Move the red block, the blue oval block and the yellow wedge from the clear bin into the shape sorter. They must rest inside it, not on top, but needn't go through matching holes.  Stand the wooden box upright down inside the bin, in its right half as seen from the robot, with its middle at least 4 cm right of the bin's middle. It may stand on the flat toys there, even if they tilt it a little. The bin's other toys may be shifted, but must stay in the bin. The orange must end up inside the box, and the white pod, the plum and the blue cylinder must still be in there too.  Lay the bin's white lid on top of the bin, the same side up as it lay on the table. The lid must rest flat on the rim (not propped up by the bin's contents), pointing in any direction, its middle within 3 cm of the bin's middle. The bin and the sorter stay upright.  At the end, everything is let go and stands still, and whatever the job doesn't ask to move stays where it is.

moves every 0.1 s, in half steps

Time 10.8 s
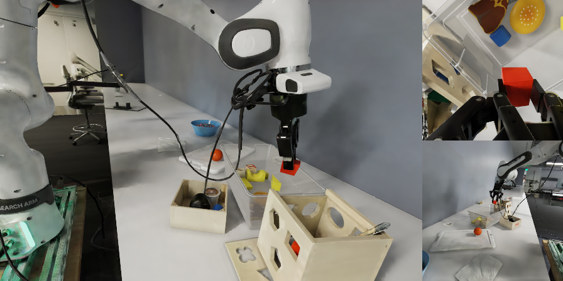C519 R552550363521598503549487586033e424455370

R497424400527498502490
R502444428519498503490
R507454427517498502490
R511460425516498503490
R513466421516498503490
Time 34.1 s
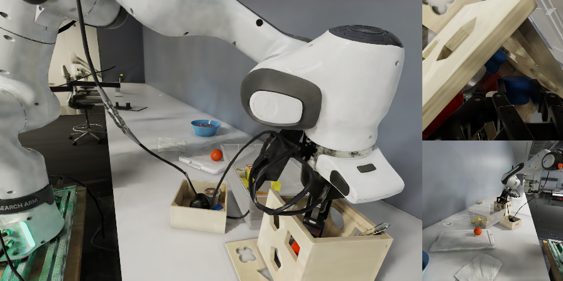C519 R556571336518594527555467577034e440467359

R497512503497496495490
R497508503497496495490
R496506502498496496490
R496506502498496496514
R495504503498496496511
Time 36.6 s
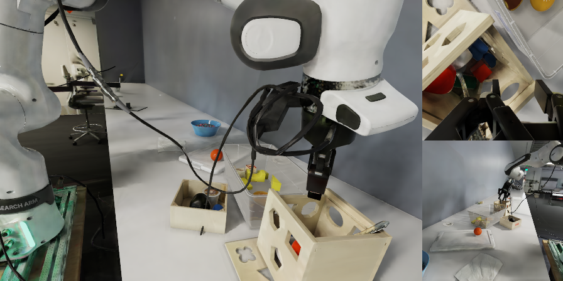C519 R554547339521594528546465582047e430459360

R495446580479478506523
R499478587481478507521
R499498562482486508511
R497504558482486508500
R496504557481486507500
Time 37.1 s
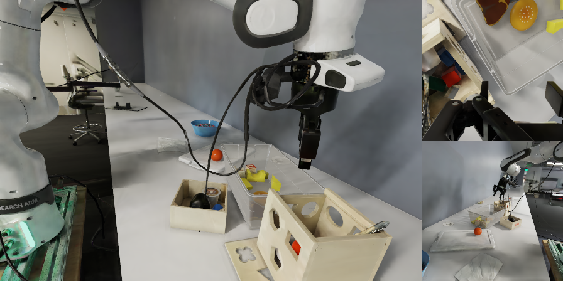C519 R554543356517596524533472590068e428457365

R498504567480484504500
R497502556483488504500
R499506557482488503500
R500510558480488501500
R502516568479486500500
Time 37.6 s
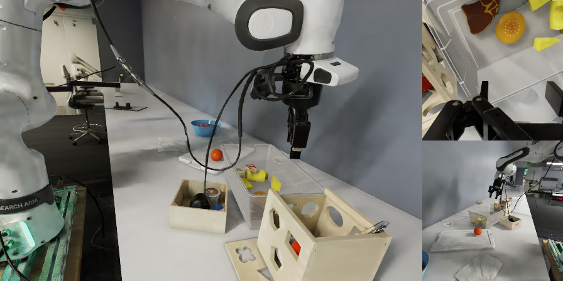C519 R554544371513597519521479595068e428457369

R504514554482490500500
R505520555482490500500
R508524555480488499500
R510532562480486499500
R512528550481490497500
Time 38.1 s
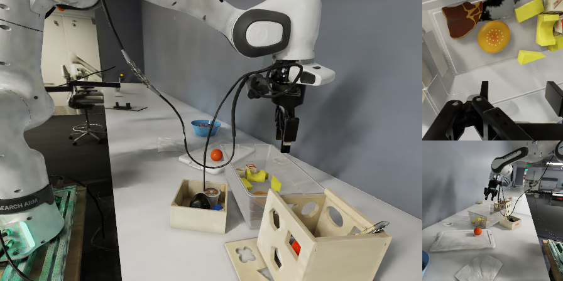C519 R552547386511598514509485598068e428457373

R515536553481488497500
R518540550480488499500
R519540548482488500500
R520538544483490498500
R525530529486496498500
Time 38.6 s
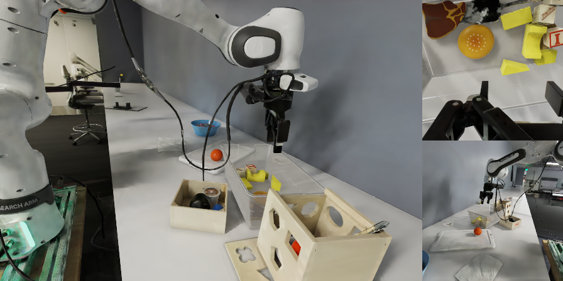C519 R551553398509599509498491600068e430459377

R526524519487498497500
R526520512487498497500
R529518509487498497500
R528516508487500497500
R528514508488500495500
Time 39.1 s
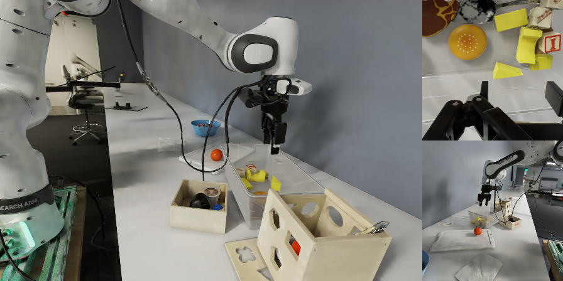C519 R551557402509599507494494600068e431460378

R529514506488502495500
R529514506490502496500
R529514506490502496500
R528510501490502496500
R530508496490504496500
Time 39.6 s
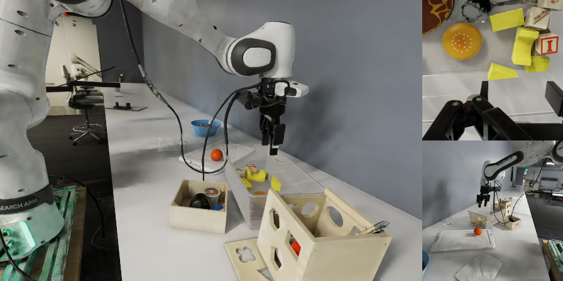C519 R551558405509599506491495600068e432461379

R529504494490504496500
R531504492490504496500
R531502492493506496500
R531502492493506496500
R526504494494504498500
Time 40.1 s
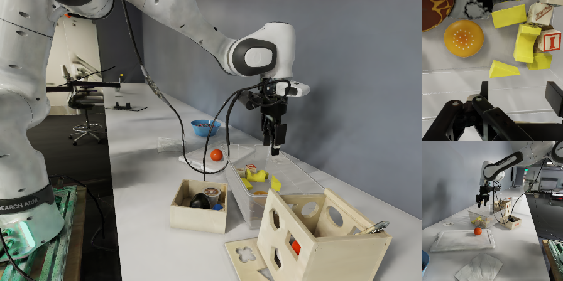C519 R553559405510599504492497600068e433461380

R520504496494502498500
R511502496
R503500497
R500496497
R495496496
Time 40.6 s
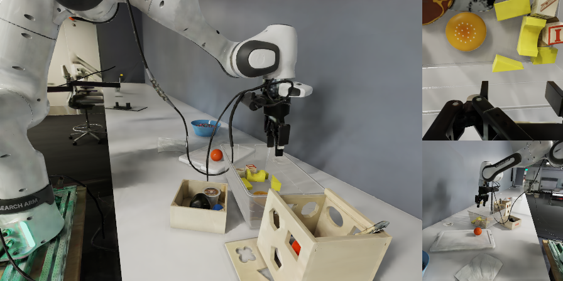C519 R555559404511599501493499600068e435463381

R494498498
R493498499
R493498499
R493498499
R493498499
R493498499
R493498499
R496524502500500503500
R499552504500500506500
R503580505
R510600506
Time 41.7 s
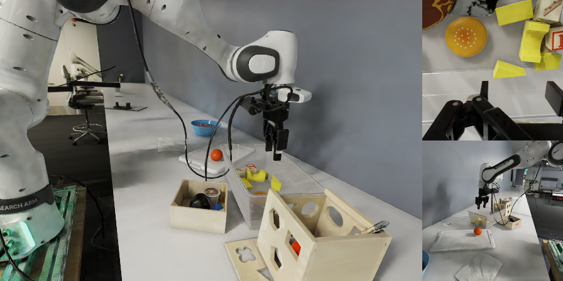C519 R554564404508600501493500600068e437464381

R515590507
R518584507
R516572506
R516562506
R513556506
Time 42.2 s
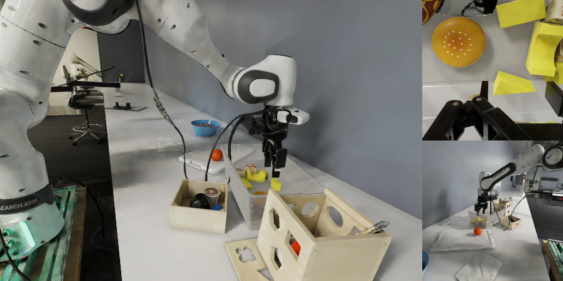C519 R556578404507600500493500600068e442469382

R512540505
R512536505
R512532505
R512530505
R510530504
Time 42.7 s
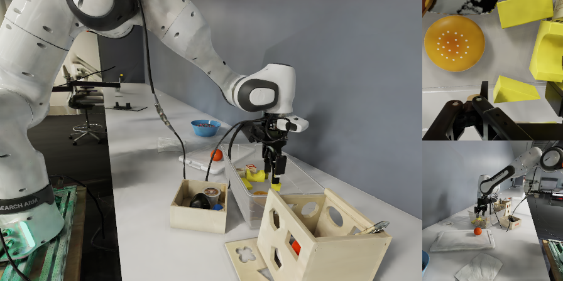C519 R556583404507600500493500600068e444471383

R509532505
R510532504
R509530505
R509524505
R509516505
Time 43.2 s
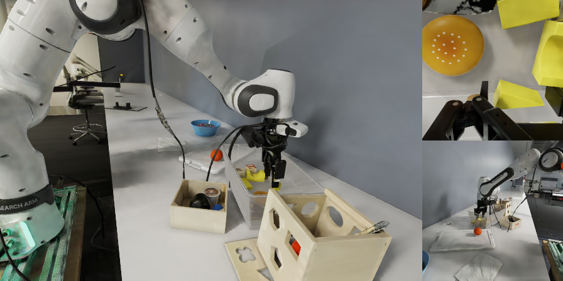C519 R556586405507600500493500600068e445472383

R509512505
R509510505
R509510505
R507510504
R505508504
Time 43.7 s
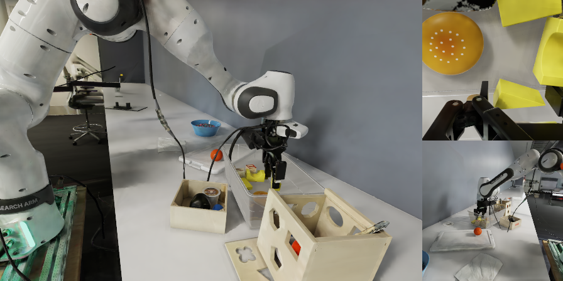C519 R557587405508600501493500600068e445473383

R503504503
hold
hold
hold
hold
R506498502
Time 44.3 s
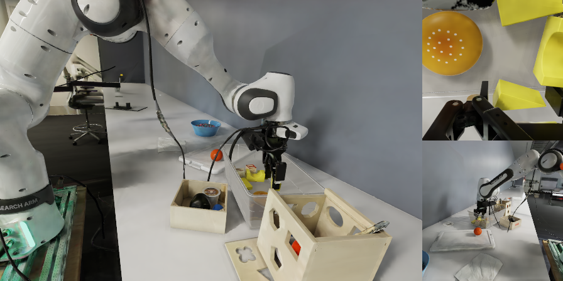C519 R557588405509600501493500600068e446473383

R511498502
R511498502
R510500501
R507502501
R506502500
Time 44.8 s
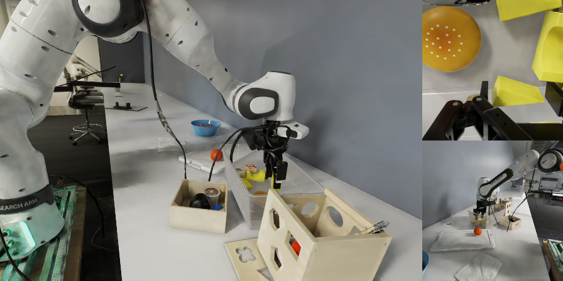C519 R559588405509600501493499600068e446473383

hold
hold
hold
hold
hold
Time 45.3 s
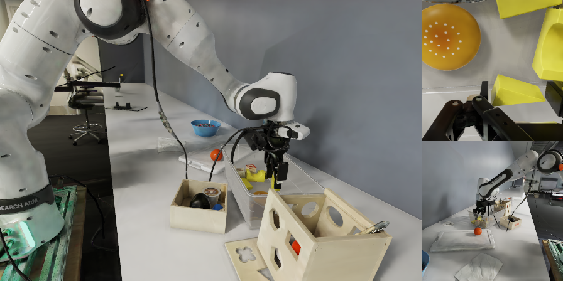C519 R559588405509600501494499600068e447474383

hold
hold
hold
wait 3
R499500502500500500460
R499500502500498500460
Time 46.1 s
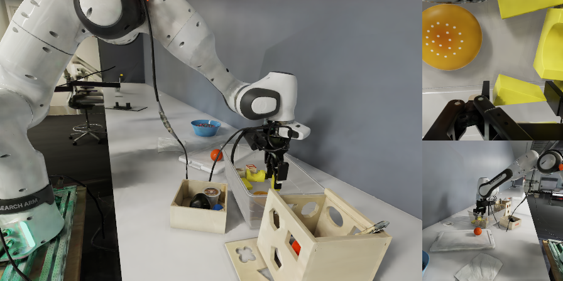C519 R559588405509600501494499600061e447474383

R499500502500500500460
R499500502500500500460
R499500502500500500460
R497500500500500500460
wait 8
R493472499
R489442498
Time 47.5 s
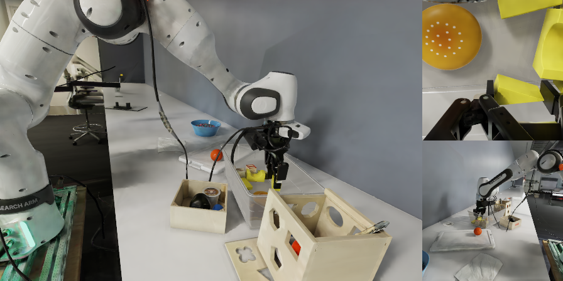C519 R559587405508600501493499600057e446473383

R480398499
R474362496
R469344484503504500490
R467340471504510501490
R471364435508520499490
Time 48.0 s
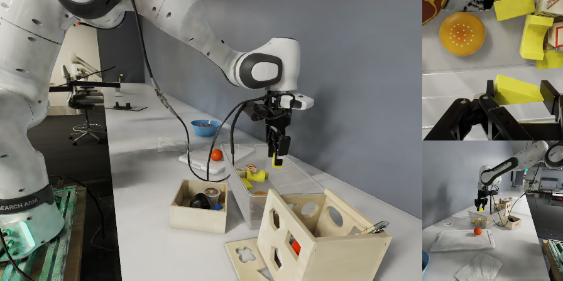C519 R556564404508600503495498600057e438465380

R474390404511528502490
R480424388511530502490
R482448389511528502490
R484462399510526501490
R485476437507518501490
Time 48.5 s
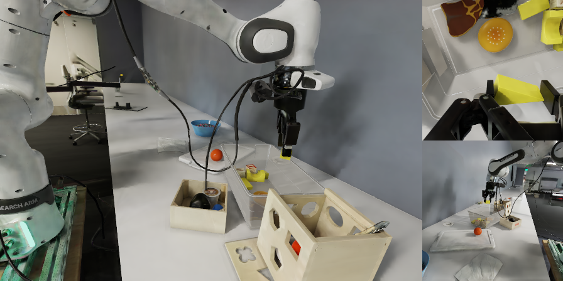C519 R555550384509599508512491599057e432460374

R485476437507516501490
R487476433508518499490
R487472417508520499490
R487476433506516500490
R486476430507516501490
